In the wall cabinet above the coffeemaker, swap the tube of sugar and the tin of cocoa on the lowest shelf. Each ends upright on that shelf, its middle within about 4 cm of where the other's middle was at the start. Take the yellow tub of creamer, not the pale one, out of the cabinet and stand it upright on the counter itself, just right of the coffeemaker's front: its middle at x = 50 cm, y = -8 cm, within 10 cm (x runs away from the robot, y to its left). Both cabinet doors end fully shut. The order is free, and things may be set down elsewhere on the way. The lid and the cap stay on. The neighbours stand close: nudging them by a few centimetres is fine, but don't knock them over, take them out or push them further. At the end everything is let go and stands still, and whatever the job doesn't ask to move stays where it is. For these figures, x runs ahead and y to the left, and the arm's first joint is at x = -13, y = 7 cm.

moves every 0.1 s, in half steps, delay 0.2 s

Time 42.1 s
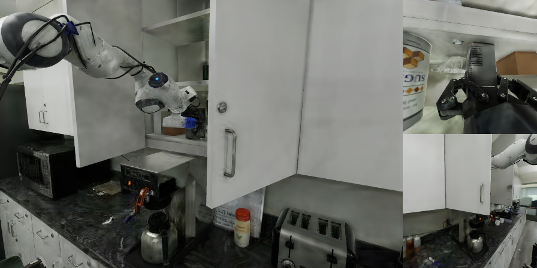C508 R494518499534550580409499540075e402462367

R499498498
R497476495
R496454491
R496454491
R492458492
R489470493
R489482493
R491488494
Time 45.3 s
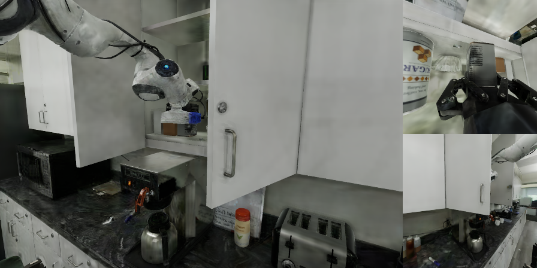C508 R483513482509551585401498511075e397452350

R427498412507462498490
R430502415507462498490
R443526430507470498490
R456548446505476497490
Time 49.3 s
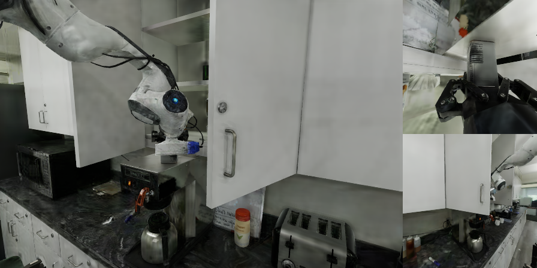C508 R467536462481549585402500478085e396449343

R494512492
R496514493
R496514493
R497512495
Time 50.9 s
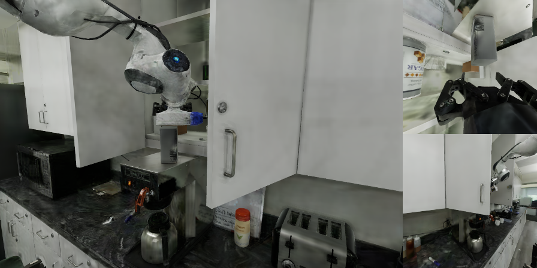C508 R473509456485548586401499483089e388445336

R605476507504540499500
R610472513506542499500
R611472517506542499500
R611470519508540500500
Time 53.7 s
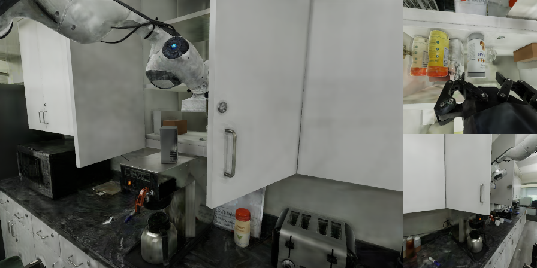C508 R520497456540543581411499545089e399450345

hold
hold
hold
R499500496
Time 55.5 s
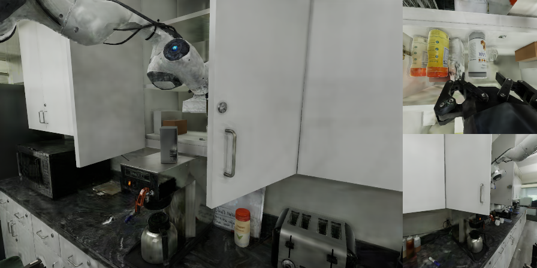C508 R521497458541542581411498546089e401452347

R551542587
R543530568
R541524560
R537518552
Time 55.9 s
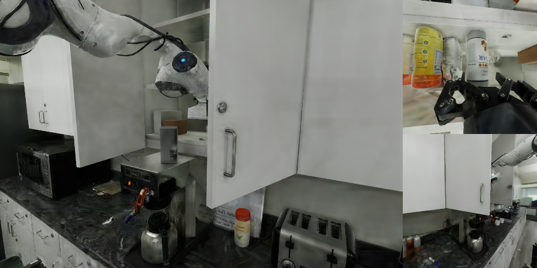C508 R525504467540542582410498544089e407457353

R532512545
R524508535
R519506525
R514504518
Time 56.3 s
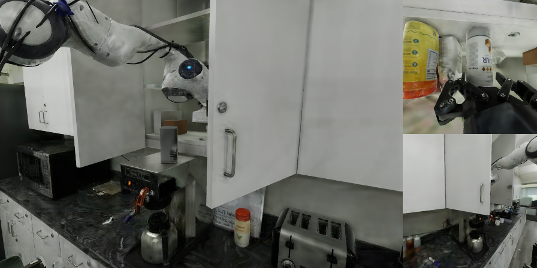C508 R528506473540542582410498544089e411461357

R511502515
R509502513
R507504512
R507504512
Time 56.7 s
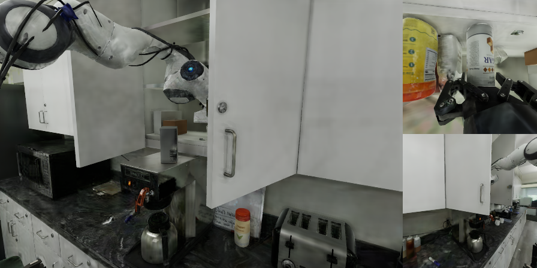C508 R530507474540541582410498544089e412463358

R504504509
R503504505500500500460
R502500500500500500460
R500498498500500500460
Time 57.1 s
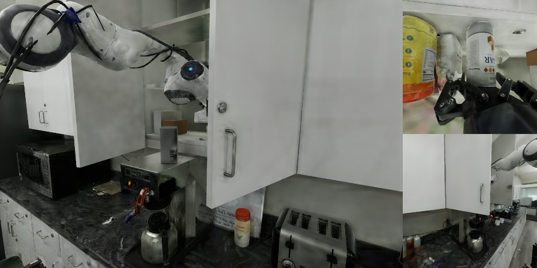C508 R530507476541542581411499545088e413464359

R499498498500498500460
R499500498500498500460
R499500498500498500460
R499500498500498500460
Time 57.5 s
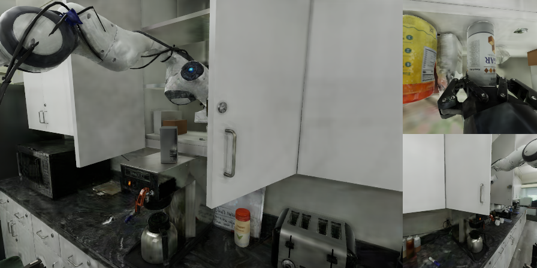C508 R531507476541542581411499546070e413464360

hold
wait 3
R497478495
R496456493
R496458493
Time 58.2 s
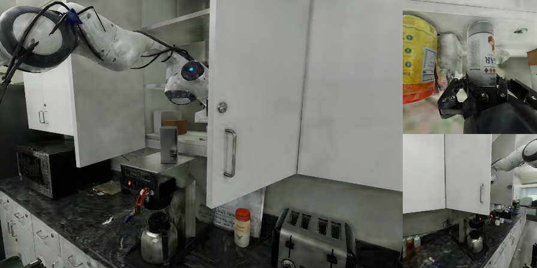C508 R531507476541542581411499546070e414464360

R496458493
R493458496
R493460496
R492460498
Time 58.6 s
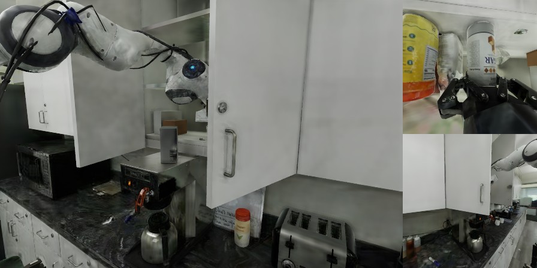C508 R531507475540543581411500545070e414464359

R492464498
R492476498
R494490501
R496504501
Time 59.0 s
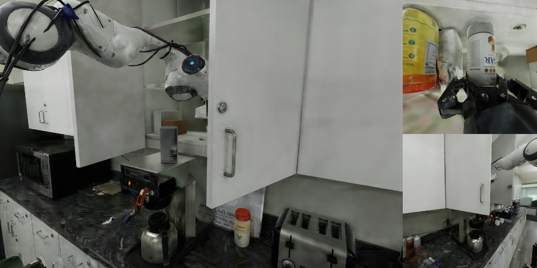C508 R531502475540542581411499545070e413463359

R498512501
R500512500
R500508498
R502504499
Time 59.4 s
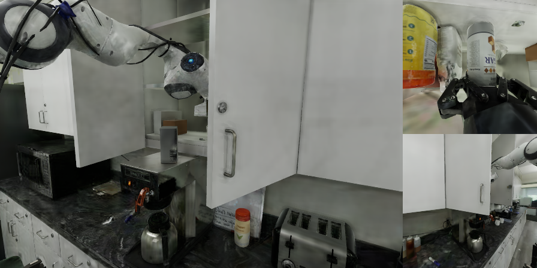C508 R530501475540542581411499545070e412462358

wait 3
R485498484
R466498469500498500490
R442498475500494500490
R420494489500488498490
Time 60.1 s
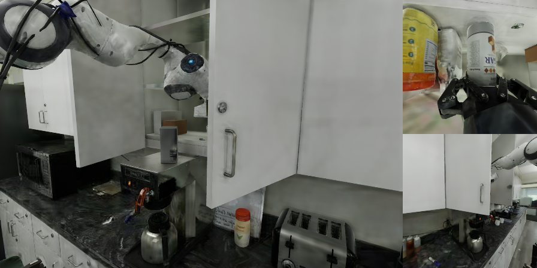C508 R530502475540543581411499545070e411462358

R407492510502484499490
R401492527502482499490
R403494536502480499490
R408496539502480499490
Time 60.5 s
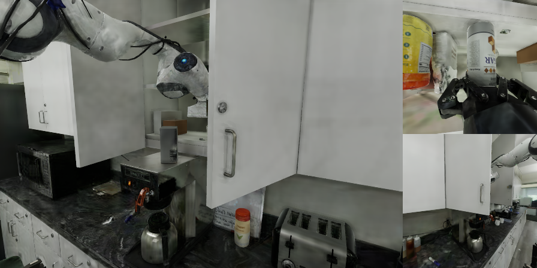C508 R521502475537543582409499541070e408458355

R410496540502480499490
R414496540502482499490
R414494540502482499490
R415492543502482499490
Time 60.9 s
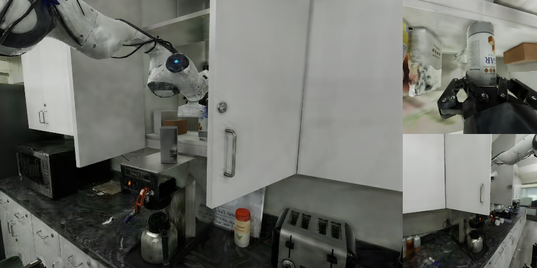C508 R508502481529543585406499533070e404456355

R423492551502482499490
R434492560502484499490
R458494568502488499490
R482496574503490497490
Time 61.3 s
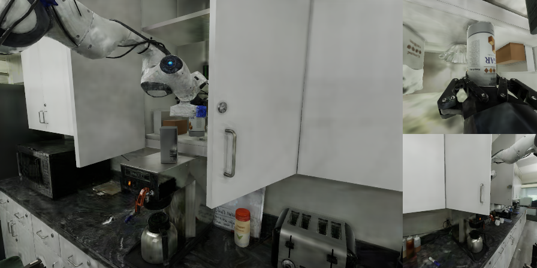C508 R497503489522544587403498526070e402456355

R502496566502494499490
R517502564
R525506558
R526506554
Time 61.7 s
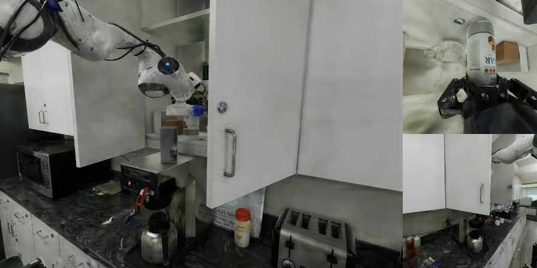C508 R491502497518544588402499521070e402457358

R525504549
R522502543
R519504533
R519506525
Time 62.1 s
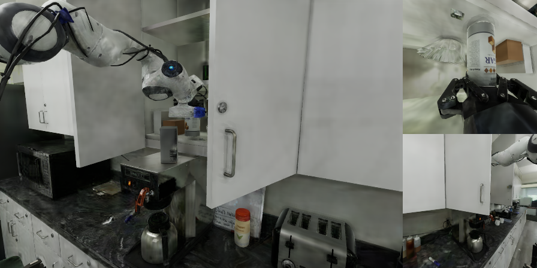C508 R492504502517544588402499520070e405460362

R516510518
R517512516
R515508514
R515502514505502497490
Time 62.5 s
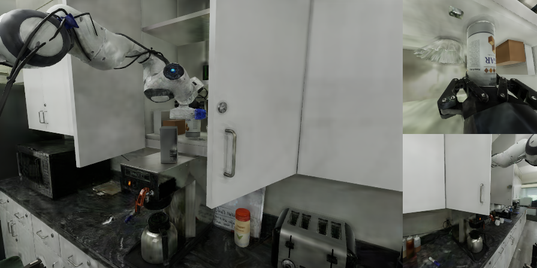C508 R493506504517544588402498519070e406462364

R513502514505502497490
R513502514505502497490
R513502514505502497490
R513502514505502497490
R513502514505502497490
R510502511
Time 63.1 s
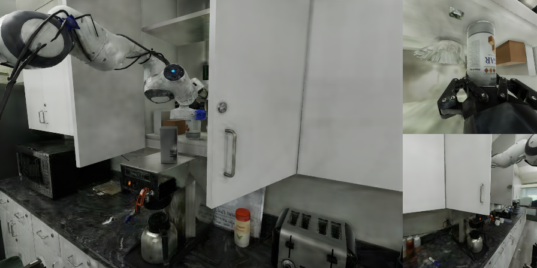C508 R493507504517544588402498520070e406463364

R507500506
hold
hold
hold
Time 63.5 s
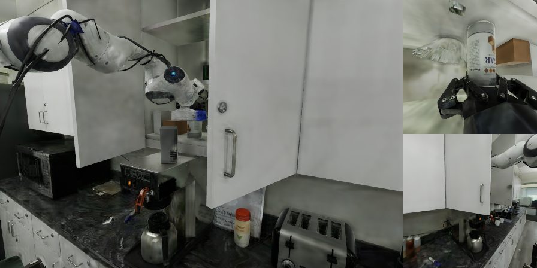C508 R494507506518542589402499521071e407464365

hold
R497500497
R497500497
R497500497
R497500497
R497500497
R497500497
R497500497500500500518
R497500497500500500518
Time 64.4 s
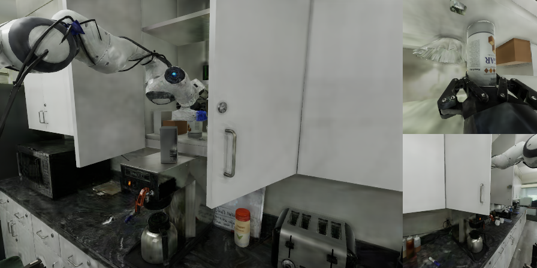C508 R495507506518542589402499521071e408464365

R499500498500500500518
R497502497500500502512
R497506497
R499510498
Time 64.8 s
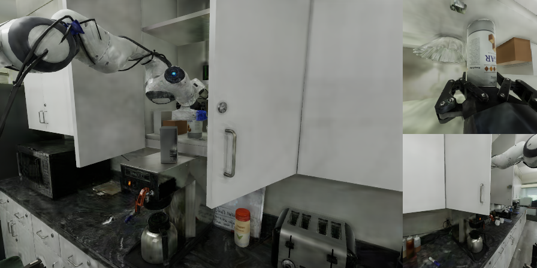C508 R495506506519542589402499521087e408464365

R499510498
R499510498
R499510498
R499508498
R499504498
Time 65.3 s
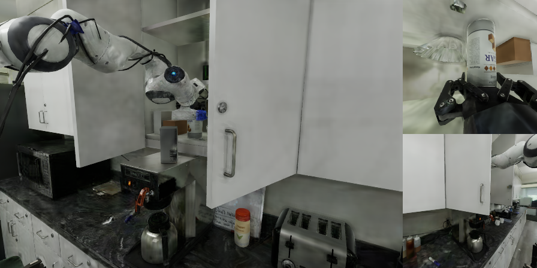C508 R495506506519542589402499521089e408464365

hold
R494488476
R489476452
R483464428
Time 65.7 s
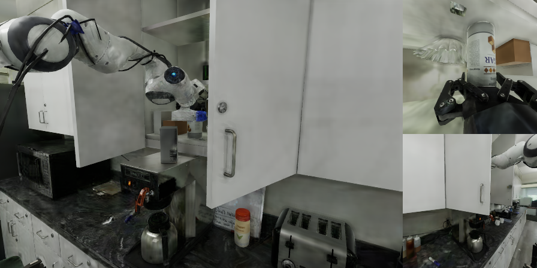C508 R495507505518542589402499521089e408464365

R474456413
R466454403
R461460400497494497500
R453474398497490497500
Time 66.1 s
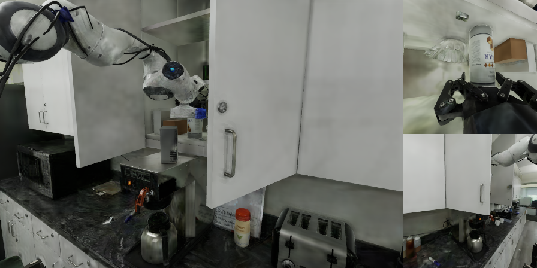C508 R495504499519542589403497522089e405460361

R449486397495488497500
R445500398494484499500
R445508398492482498500
R442514399492482498500
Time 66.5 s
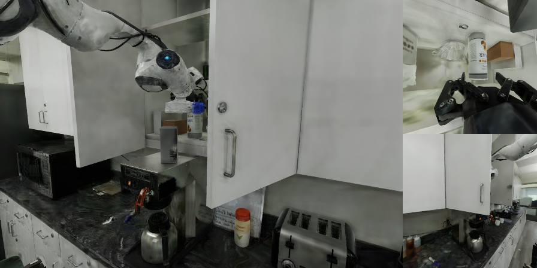C508 R490498484517542589402498519089e398452350

R444516400495482497500
R444516402495480497500
R444514402495480497500
R446514402495480497500
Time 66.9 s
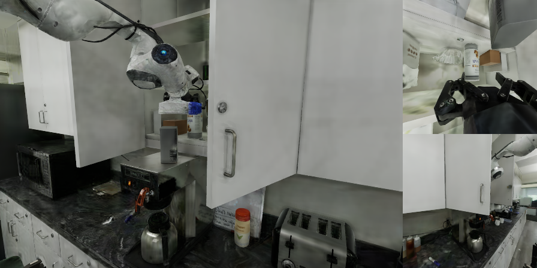C508 R484501471509546589401498511089e391447341

R447514405495480497500
R449524407495482497500
R452536412495482497500
R457554423495484497500
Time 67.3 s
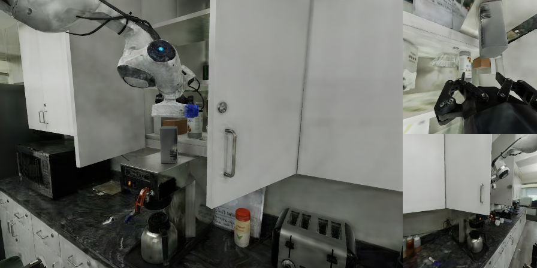C508 R477504458501547588400497502089e384444335

R464564436495488497500
R476550457497490495500
R484546471499494496500
R490540483501496496500
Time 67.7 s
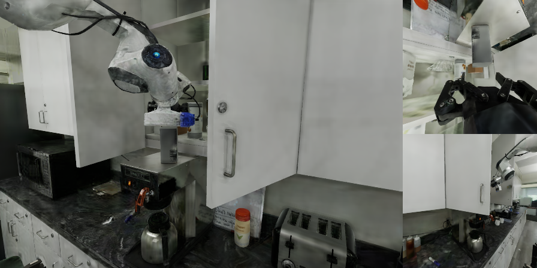C508 R471512448495550587400497496089e380443330

R493536488
R498528491
R502524492
R507520496
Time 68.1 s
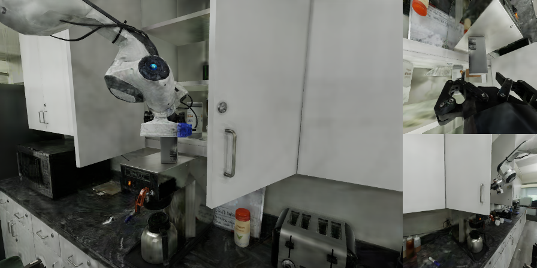C508 R468520445493551586400497494089e379443330

R509518498
R511516499
R512516501
R512518501
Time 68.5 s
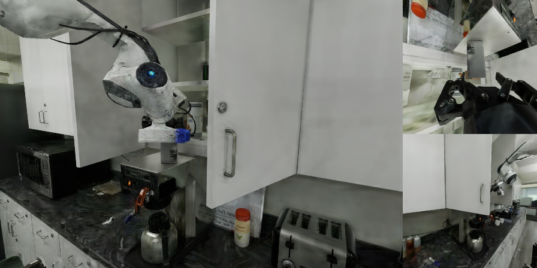C508 R467524443493550586400497494089e379443330

R514518501
R514514503
R516508504
R516502504
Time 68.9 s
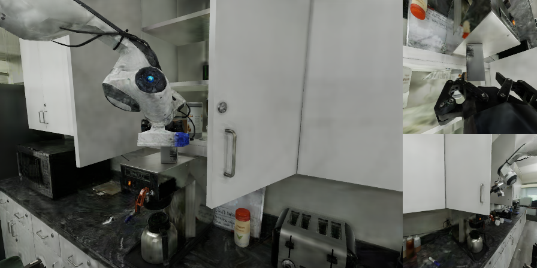C508 R467526443493550586400497494089e380443330

R517500504
R517498504
R515498506
R513498507
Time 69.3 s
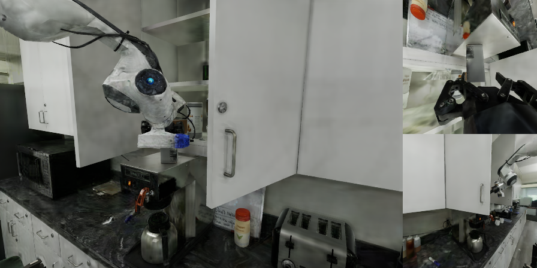C508 R467527443493550586400497494089e380443331

R508498508
R506498508
R502500507
hold
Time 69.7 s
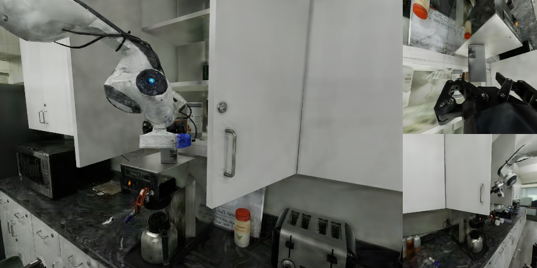C508 R468527443494550587400498494089e381444331

hold
hold
hold
hold
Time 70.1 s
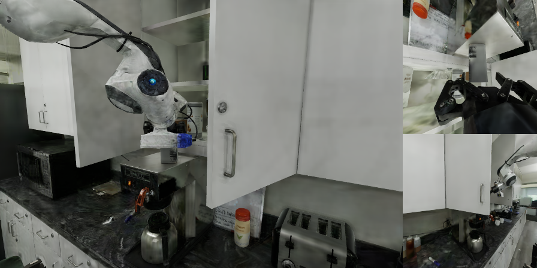C508 R469527444494550587400499494089e382444332

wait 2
R497510520500496500500
R496522540
R496534559500494500500
R497542571
R498546574
R500546574
R502540568
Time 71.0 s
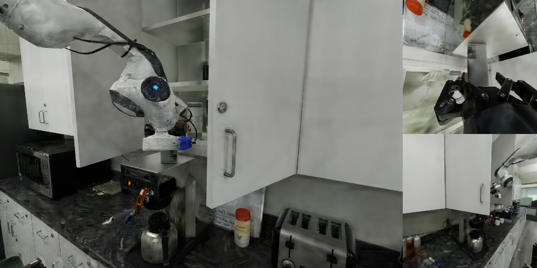C508 R467531451492550586400499492089e385445335

R502532560
R504520540
R506510524
R505502512
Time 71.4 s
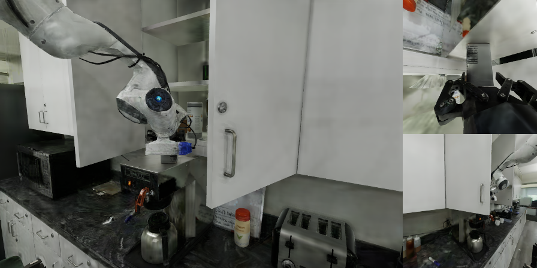C508 R466537460491550586400498491089e391447341

R505498505
R503496505
R501498502
hold
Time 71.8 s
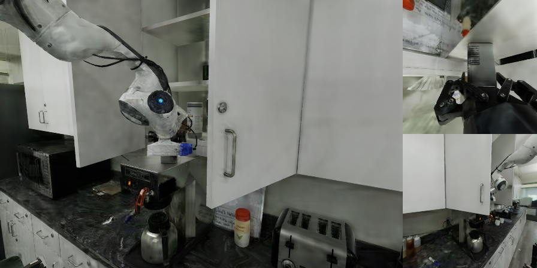C508 R467538462491550586400498491089e392448342

hold
R500500500500500500460
R502500499500500500460
R502500499500500500460
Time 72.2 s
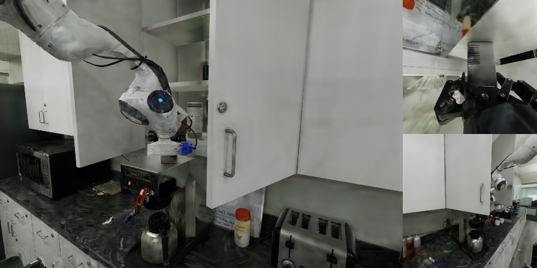C508 R467538462492550586400499491087e392448342

R502500499500500500460
R500500500500500500460
R498500500500500500460
R498500500500500500460
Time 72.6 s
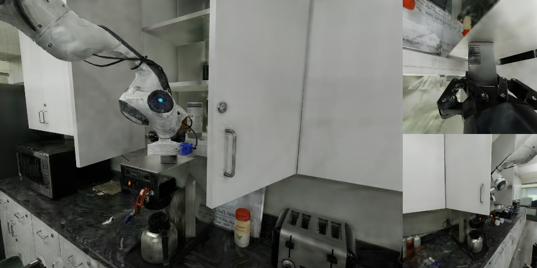C508 R467537462492550586400499491071e392448342

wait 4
R498480500
R499460498
R499438498
R499416496
R498404493
R494402490
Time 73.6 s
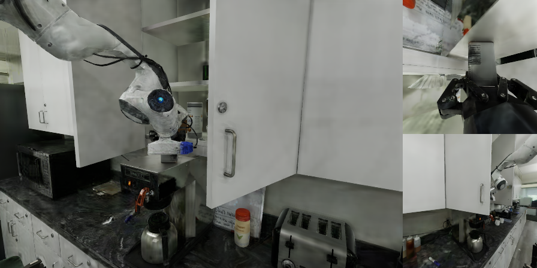C508 R468536462492550586400499491071e392447342

R493424488
R491446487
R490466489
R490476489
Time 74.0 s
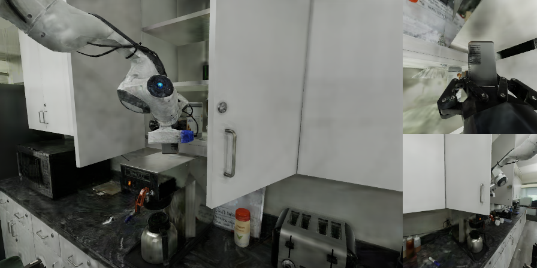C508 R468526463493549587400501492071e389446340

R490478489
R490478489
R490478491
R492480492
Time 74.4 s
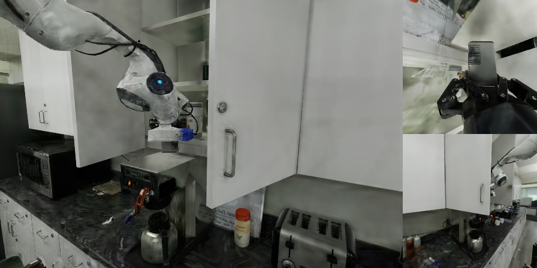C508 R468525462493550586400500492071e388446339

R495486495
R497496495
R497504495
R499508498
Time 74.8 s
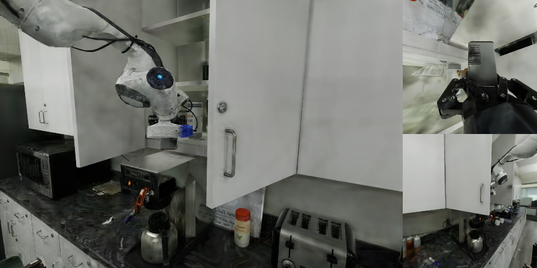C508 R467522462492550586400499491071e387445338

R498508500
hold
hold
hold
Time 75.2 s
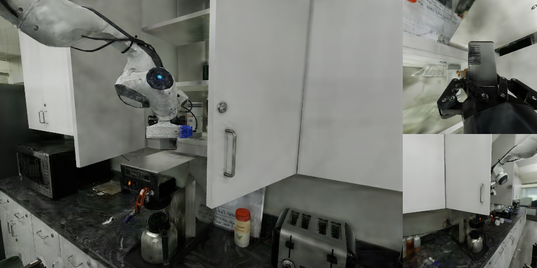C508 R467523461492550586400498491071e387445338

hold
R524494494500508498490
R548488487500518498490
R576480477500530498490
R591474475500538500490
R599468475502540500490
R600466477504542501490
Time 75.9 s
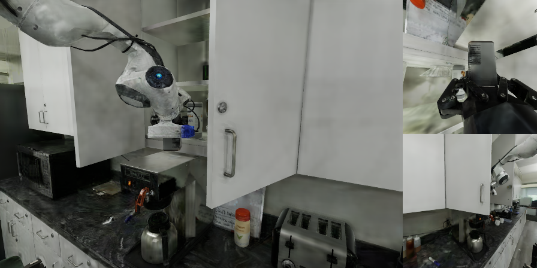C508 R473522458498551586400499498071e387445337

R600466477504542501490
R602468478504544501490
R602470478504544501490
R606474481506544501490
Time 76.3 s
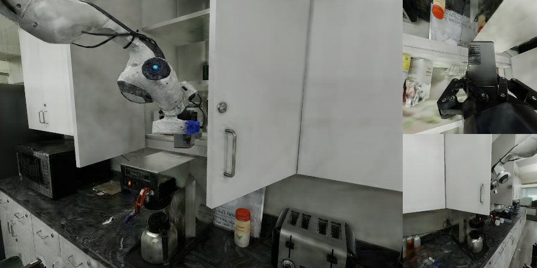C508 R486518453515552584401500517071e387445337

R608478488506542501490
R612482497504540501490
R615488516504536501490
R616490531502532500490
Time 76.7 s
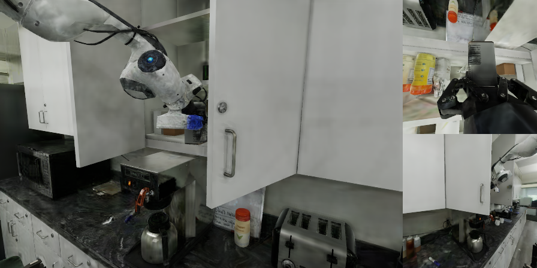C508 R498513448531551580407500536071e388446338

R610496554500526500490
R604502573500520500490
R591506589500514500490
R587508598502510499490
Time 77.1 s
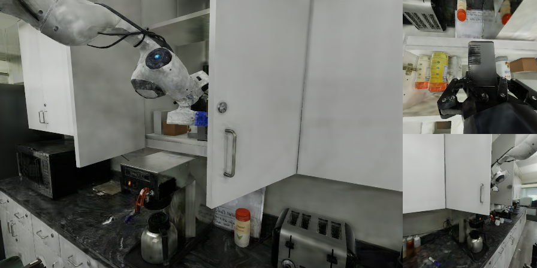C508 R511511450541550576412499548071e394448342

R583508599502508499490
R578508591502508499490
R570506575501508496490
R562510565501508496490
